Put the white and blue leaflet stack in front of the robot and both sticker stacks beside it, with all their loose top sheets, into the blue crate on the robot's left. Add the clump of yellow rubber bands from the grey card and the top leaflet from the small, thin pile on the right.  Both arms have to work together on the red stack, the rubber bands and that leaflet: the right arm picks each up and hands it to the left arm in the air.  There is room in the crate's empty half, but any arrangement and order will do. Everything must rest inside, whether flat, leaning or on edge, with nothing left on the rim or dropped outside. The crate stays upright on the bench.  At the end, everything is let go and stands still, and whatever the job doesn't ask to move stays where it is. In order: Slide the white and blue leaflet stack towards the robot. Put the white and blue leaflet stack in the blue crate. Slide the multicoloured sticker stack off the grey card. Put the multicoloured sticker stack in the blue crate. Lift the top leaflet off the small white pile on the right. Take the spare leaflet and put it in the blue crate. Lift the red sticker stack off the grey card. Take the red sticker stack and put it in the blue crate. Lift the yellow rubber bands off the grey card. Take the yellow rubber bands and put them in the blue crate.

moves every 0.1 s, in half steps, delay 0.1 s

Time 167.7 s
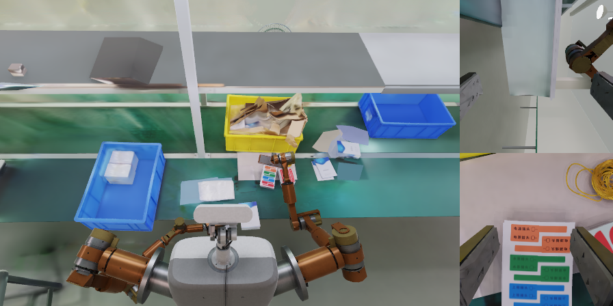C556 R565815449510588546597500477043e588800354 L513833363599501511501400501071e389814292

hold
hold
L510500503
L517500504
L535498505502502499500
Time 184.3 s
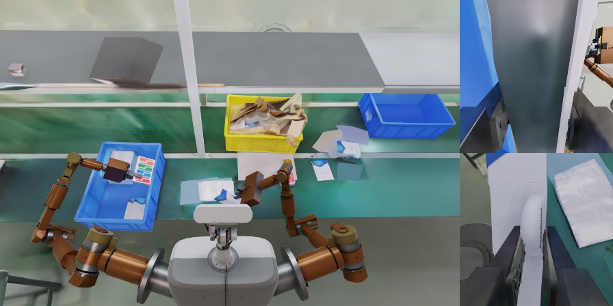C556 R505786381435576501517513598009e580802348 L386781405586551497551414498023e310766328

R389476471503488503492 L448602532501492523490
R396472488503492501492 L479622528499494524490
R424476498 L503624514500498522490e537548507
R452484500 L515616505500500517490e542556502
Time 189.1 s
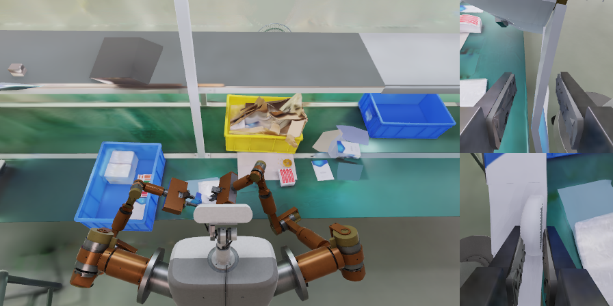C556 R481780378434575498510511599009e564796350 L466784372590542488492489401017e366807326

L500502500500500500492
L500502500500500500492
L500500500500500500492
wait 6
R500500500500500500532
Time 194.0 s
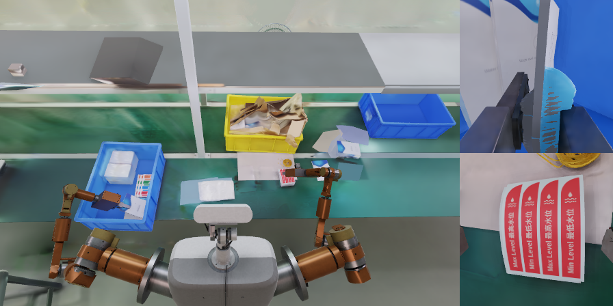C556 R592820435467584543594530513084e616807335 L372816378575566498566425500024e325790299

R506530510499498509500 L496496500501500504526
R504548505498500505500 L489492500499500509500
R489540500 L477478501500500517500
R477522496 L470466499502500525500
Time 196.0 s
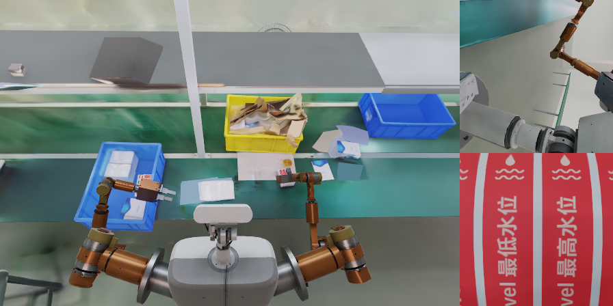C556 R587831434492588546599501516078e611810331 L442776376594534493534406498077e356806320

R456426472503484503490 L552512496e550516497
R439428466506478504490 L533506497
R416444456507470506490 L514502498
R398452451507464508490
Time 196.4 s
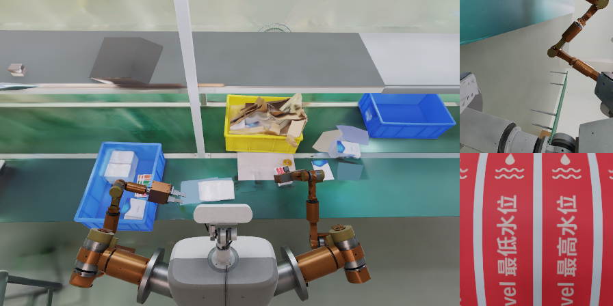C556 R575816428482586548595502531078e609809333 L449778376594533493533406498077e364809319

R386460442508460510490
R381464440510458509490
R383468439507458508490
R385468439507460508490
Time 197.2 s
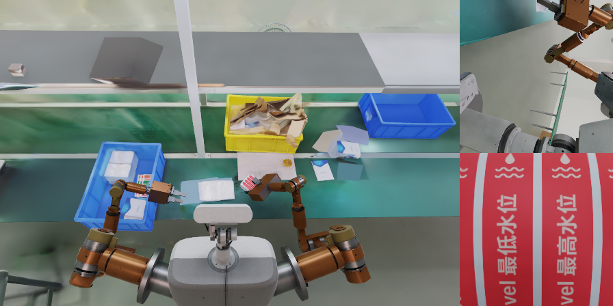C556 R526802401446576535560505580078e595810331 L449778376594533493533406497077e364809319

R383472429507464508490
R385472428507466506490e455494507 Le488496498
R387472429507466506490 Le487496499
R386474427507466508490
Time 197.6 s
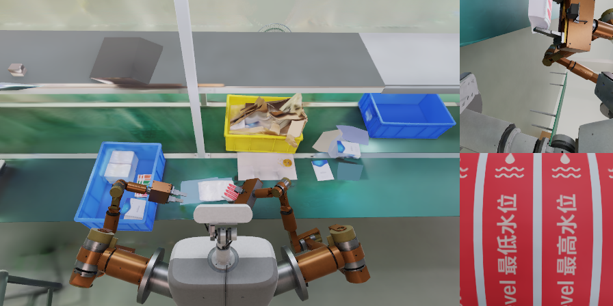C556 R505797388436573525540503592078e587809331 L449778376594533493533406497077e364808319

R388472437507470508490
R387470444505472507490
R390466467503482503490
R394466483503488503490e434468540
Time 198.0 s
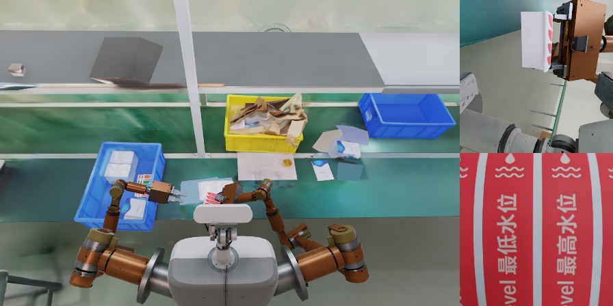C556 R481791375429569514519501598078e575807333 L449778376594533493533406497077e363808319

R427474495501494502490e461474537
R454480503
R477490503
R493496499
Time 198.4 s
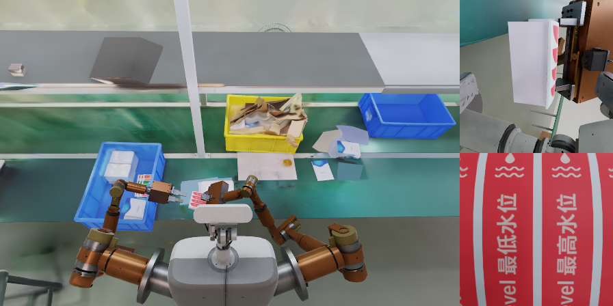C556 R466786374428568511516500599078e565802339 L449778376594533493533406497077e363808319

hold
hold
L513504501
L528508500
L550514495
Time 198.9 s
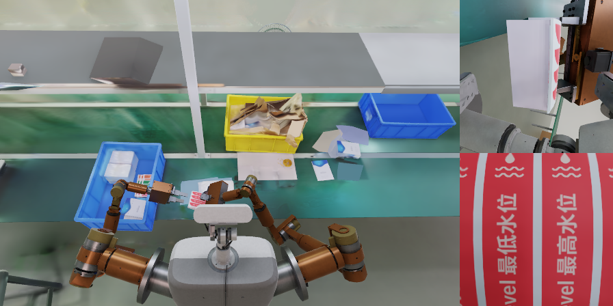C556 R466786374428568511516500599078e565802339 L452779376594533493533406497077e366809319

L567520495
L554516495497500499460
L537510496497500499460
L518506497500500500460
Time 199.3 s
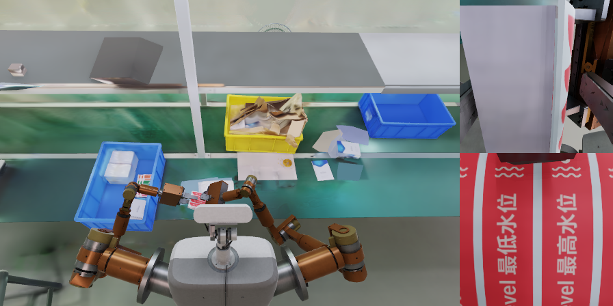C556 R466786374428568511516500599078e565802339 L462782375594533492532405497050e372810318

L504502500500500500460
L502500499500500500460
L502500499498500501460
hold
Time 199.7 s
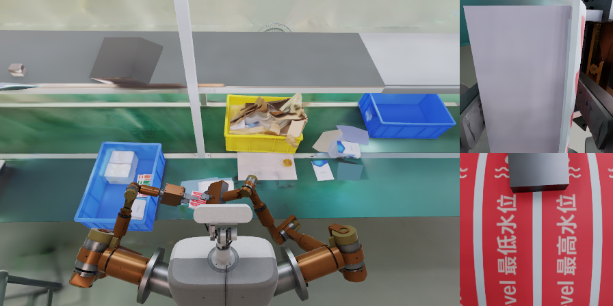C556 R467787375428569512516500599078e565802339 L463783375594533493533406497044e372811318

hold
hold
hold
R500500500501498502514
R501500502500500500507 L500500500
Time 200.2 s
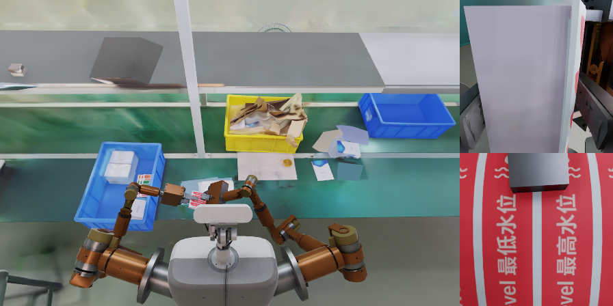C556 R467787375428568511516500599080e565802339 L463783375594533493533406497043e372811318

R499498498500500500505
hold
R513496499
R526490496
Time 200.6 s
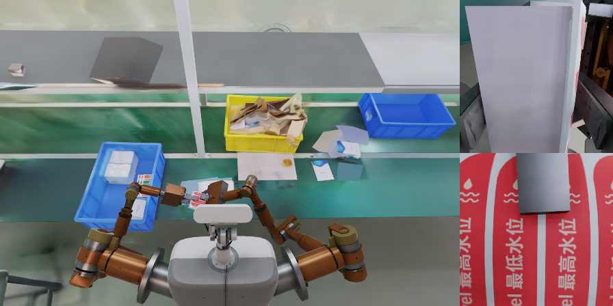C556 R467785374427568511515500599086e566802340 L463783375594534492534406498043e372810318

R555486497500502500500 L485498500
R577482499500504500500e543508515 L468496500500498500490
R587490512499510498500e552510511 L431488504500496500490
R596502528499516496500 L399482506500494500490
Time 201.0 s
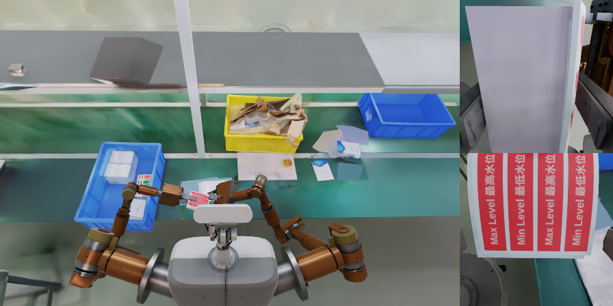C556 R481782374427568513518500598085e573804341 L456782375594533493533406499043e367809317

R599518546497524497500 L380480512501494504490
R598530560497530497500 L370480516500496506490
R598538566496532495500 L369480518501498508490
R600542572496534495500 L365480518502498510490e428466514
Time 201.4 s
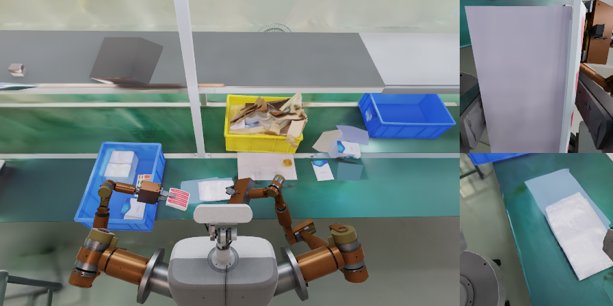C556 R499786384432569524535502594085e584806339 L433778377593536496536407500043e353805316

R598542572496534495500 L368482515501496513490e435466509
R601544574494534496500 L366482511501496513490
R601544574494534496493 L364492505501498513490
R601544574496534495493 L364500501501498513490
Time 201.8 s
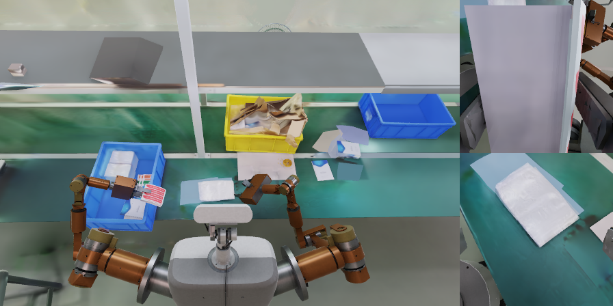C556 R522796402443573539560504580081e597809335 L401774380589545498545411500043e336796317

R600542572496534495500 L376522498499496513490
R602542571494534496500 L389540497499494513490e472484474
R602542571494534496500 L421572497499496513490e503508471
R601542574496534495500 L450598499499496513490
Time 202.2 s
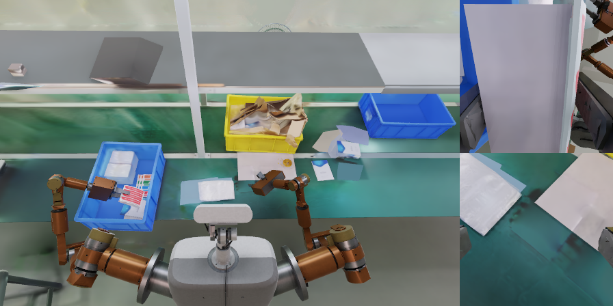C556 R543804417457576549578505562079e606810333 L378783380585553502553415501043e329793311

R600542572496534495500 L482606499498496512490
R599540570494534496500 L503602497499496507490
R598540571494534496500 L510582498500496504490
R600540572496534495500 L515564500499496503490e541528479
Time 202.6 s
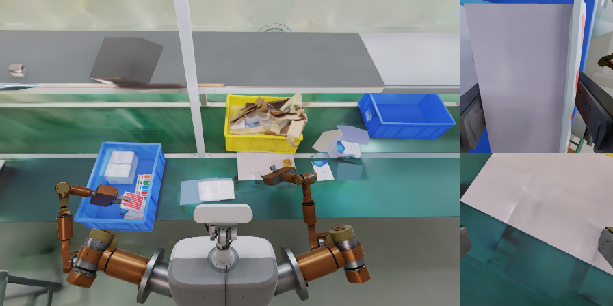C556 R564814433473579555592504540079e611809334 L376804380581559503559419504043e334797305

R600540572496534495500 L513542499e534522488
R600540572494534496500 L510526498500498500490
R595538570494532496500 L504512500
R588536564496532495500
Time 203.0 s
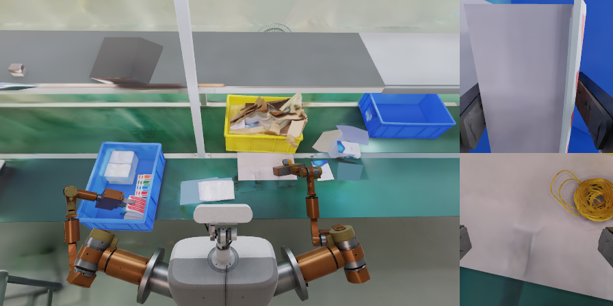C556 R585822448489582557599502516079e613807338 L379810380580559504559420504043e339800303

R564524545499522496500
R537514528499512498500
R519508514500506500500
R505502502
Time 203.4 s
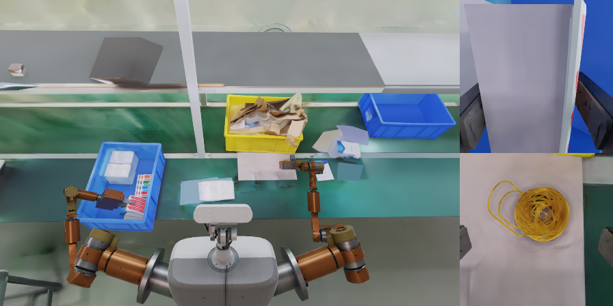C556 R595826455497582557600500504079e614805342 L379810380580559504559419504043e339800303

hold
hold
hold
R501508504 L500502500500500500540
R501514508 L500506500502500499540
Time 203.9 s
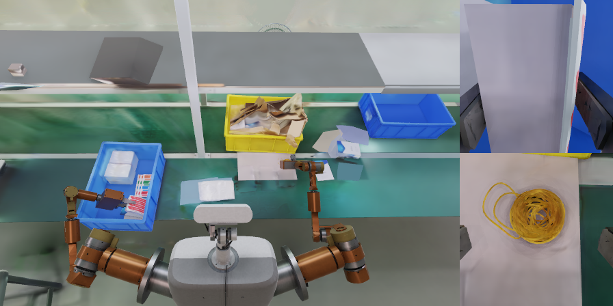C556 R595827456498582557600500503079e614805342 L379810380580559504559419504052e339801303

R500526517497502499500 L500508500502500499531
R500538526 L499508498500500500507
R500538528 L489504500500500504500
R501536523 L478502500499500507500
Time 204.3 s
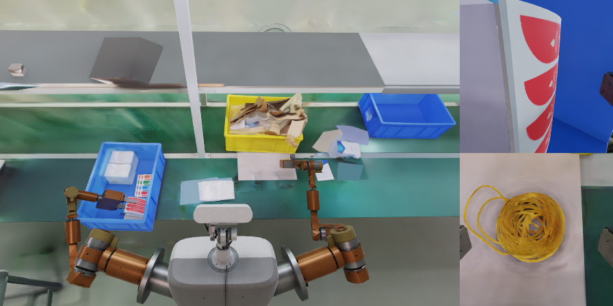C556 R596832460499583556600500502079e613805344 L378811380580559505559420504083e339800302

R500524517 L460498501498500516500
R500516511 L442494502499500524500
R500510506 L455468501501500519500
R500506504 L471446499500500511500
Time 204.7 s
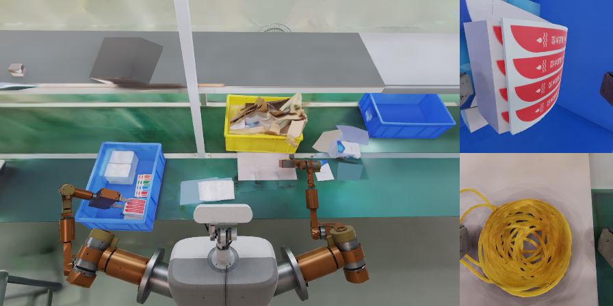C556 R597837464499582557600500502079e613804345 L369809380572570504569428504084e333796305

R499504503498500501460 L514420497499502498500
R500502500498500501460 L550402497501502487500e508500546
R500500500500500500460 L581404493503504481500e528514547
R500500500500500500460 L601412489503506480500
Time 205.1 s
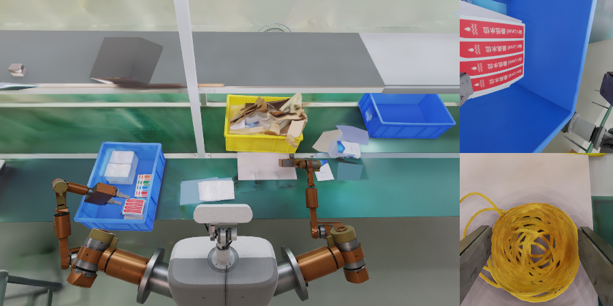C556 R597837465499582557600501502049e612804346 L377790379576565504564424504084e333795311

R500502500500500500460 L614430484502506478500
R500502500500500500460 L622444481502506473500
R501488491 L629464482500506472462
R500476483 L633478487500508474462
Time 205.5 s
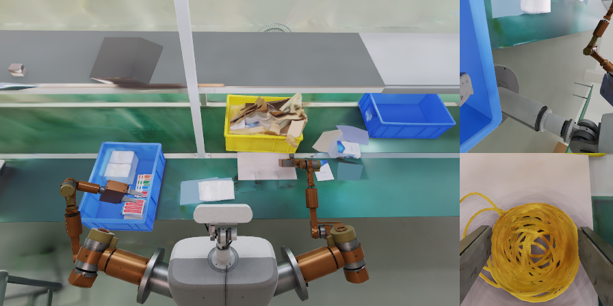C556 R597836464499583556600500502049e613804345 L403778375587549500549413501064e345801316

R493456466500498500490 L636488495500508478482
R485440452502494499490 L639492502499508481500e612538522
R469436446503488503490 L631502505500508485500e611532520
R457438442503484503490 L632506507499508487500
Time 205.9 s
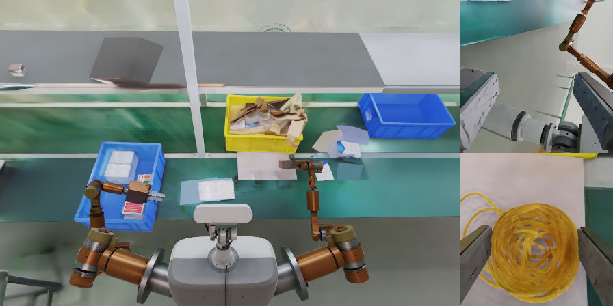C556 R592825455495582557600501507049e614805342 L431776375593536495536407499047e364808319

R439446440503478503490 L609510503499504492500
R425452437506472504490 L589514501500502496500
R408460433507468506490 L558512498
R398466433507464508490 L535508497
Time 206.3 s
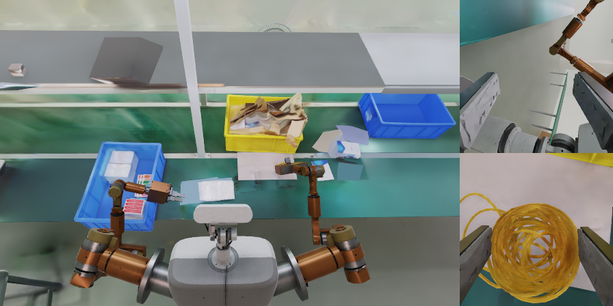C556 R577814441482579558596503526049e613807337 L451778375594533492533406498047e378812320

R389468433507460508490 L515506500
R389468435507460508490 L504502500
R389468433507462508490
R392470431507464506490
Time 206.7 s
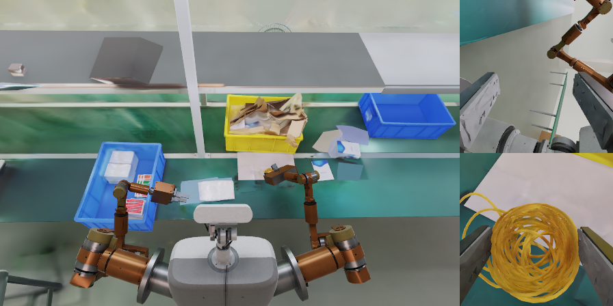C556 R554807427461575554584506553049e610809333 L452779376594533493533406498047e381812319

R392470429507464506490
R392470429507464506490
R391470428507464506490
R390470426507466508490
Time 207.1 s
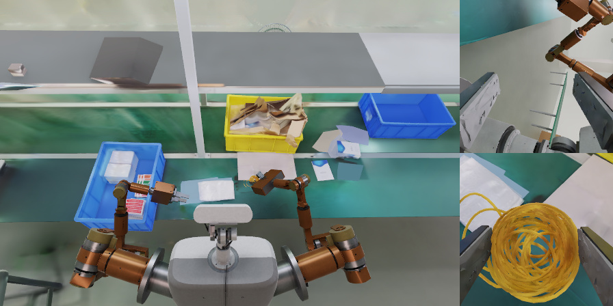C556 R534802413446571545569506572049e605810331 L452779376594533493533406498047e381812319

R392472425507466508490
R393472422507466506490
R393470422507468506490 Le487498499
R396472423507470506490 Le486498497
